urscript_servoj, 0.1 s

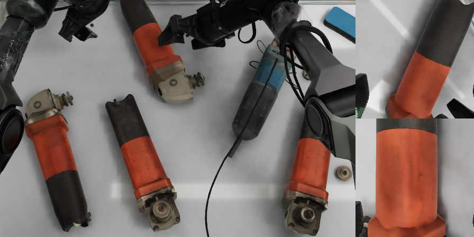R joints 19 144 -124 43 61 -15, 492 2 87, 6 68 -73, 29 -72 -64, 90. L joints -16 126 -118 -3 67 -66, 504 146 171, 28 -17 -94, 72 -61 33, 84. Camera 3 2 886, 37 1 -93, -1 -100 -1
servoj([0.3344, 2.5095, -2.1640, 0.7530, 1.0606, -0.2589]) # right
rq_move(26) # right
servoj([-0.2766, 2.1934, -2.0557, -0.0607, 1.1670, -1.1547]) # left
rq_move(42) # left

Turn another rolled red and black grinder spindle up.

servoj([0.3421, 2.5369, -2.2203, 0.7836, 1.0886, -0.2476]) # right
rq_move(38) # left
